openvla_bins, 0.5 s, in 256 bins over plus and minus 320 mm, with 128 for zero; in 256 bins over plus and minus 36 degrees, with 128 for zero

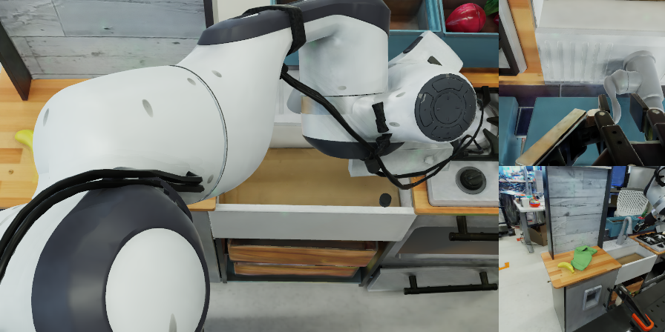R 176 -116 940, -6 -17 98, -100 7 -5, 25. Camera 922, 0 -41 -91

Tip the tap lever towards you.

128 128 128 127 128 128 77
